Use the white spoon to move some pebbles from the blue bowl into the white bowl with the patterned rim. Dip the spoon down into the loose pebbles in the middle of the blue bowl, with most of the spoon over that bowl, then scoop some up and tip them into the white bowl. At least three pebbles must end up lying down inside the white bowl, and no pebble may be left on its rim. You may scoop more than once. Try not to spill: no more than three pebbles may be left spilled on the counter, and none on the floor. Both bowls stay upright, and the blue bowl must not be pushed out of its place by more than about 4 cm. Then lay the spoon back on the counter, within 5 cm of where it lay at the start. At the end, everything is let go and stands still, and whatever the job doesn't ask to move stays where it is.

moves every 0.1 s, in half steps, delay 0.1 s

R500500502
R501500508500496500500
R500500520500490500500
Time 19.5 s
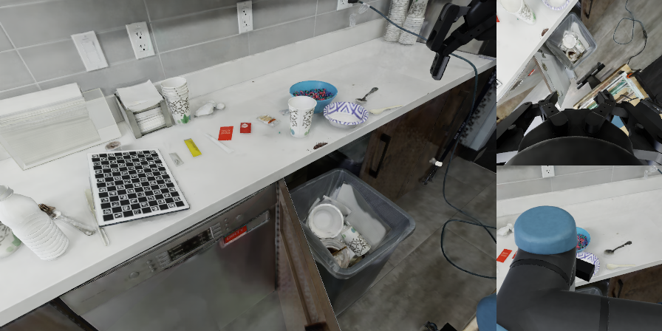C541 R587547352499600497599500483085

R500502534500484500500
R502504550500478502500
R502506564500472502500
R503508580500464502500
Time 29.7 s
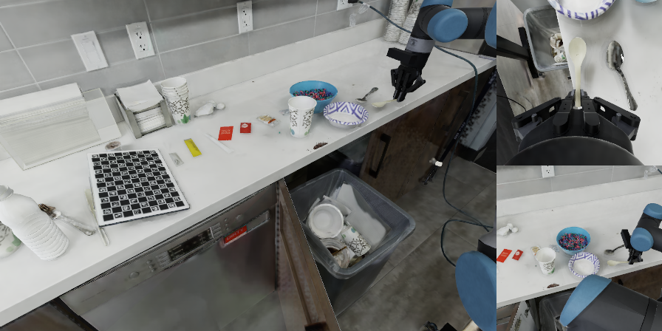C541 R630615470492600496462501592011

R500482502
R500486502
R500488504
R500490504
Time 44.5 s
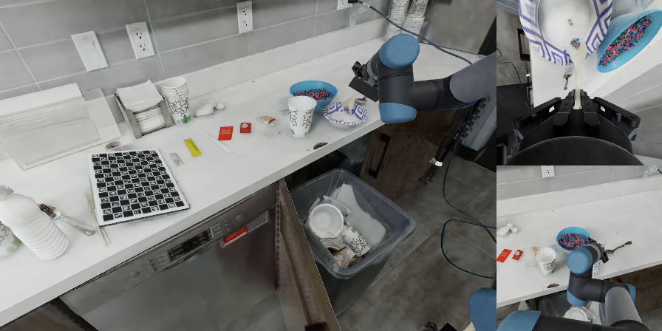C541 R593594463512557582417460540011

R463492478539472471490
R463492476535476472490
R463492476533478470490
R463492476531480470490
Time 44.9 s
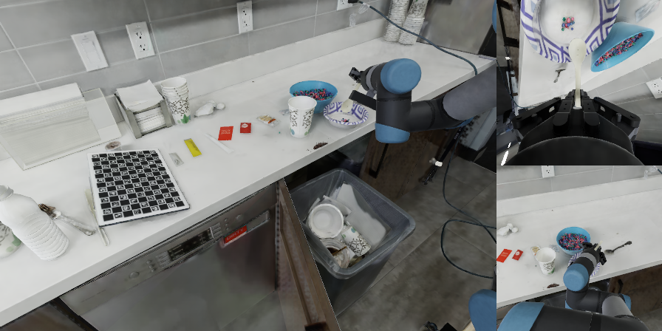C541 R589592461507541591409464523011

R472496481523486477490
R478502486514490484490
R485504492507494491490
R491508495503496494490
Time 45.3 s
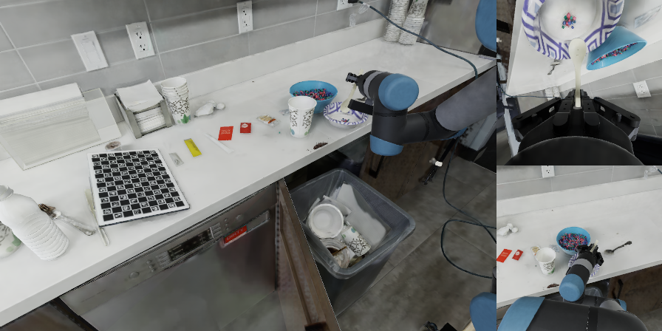C541 R586591459505530595405472513011

R502506504492506503490
R511502509485514510490
R520500514478522517490
R526492517472526521490
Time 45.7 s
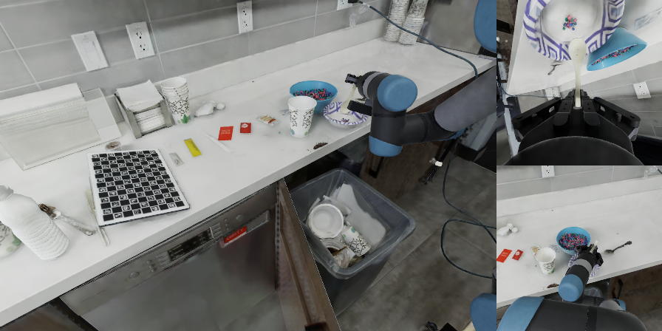C541 R586591459506532595405472515011

R530488519469530524490
R533486520467530524490
R535486520465532526490
R537486520463532527490
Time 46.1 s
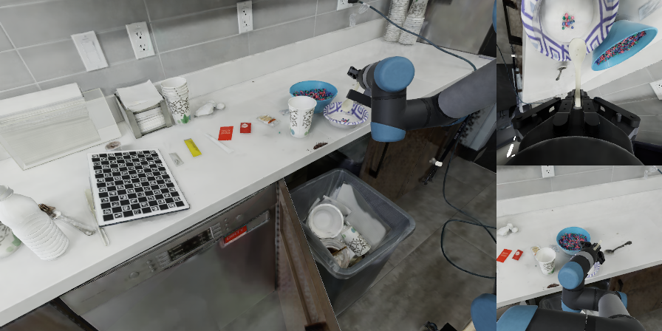C541 R589591461513544589411466530011

R530488515472524519490
R530488515470524520490
R530490513470524520490
R525490511474522517490
